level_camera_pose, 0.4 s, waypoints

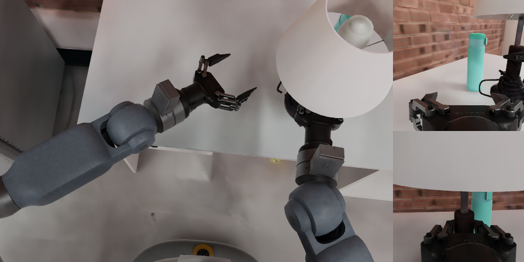R 264 781 364, 18 20 96, 98 0 -18, 35. L 107 828 405, 80 26 54, 56 0 -83, 100. Camera 967, 0 95 30, 100 0 0
R566695341518520596598500482035 L527707351580526554556500417100

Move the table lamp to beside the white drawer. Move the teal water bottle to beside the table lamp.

R527699349486520597599500515000 L487709343576526559561500421100
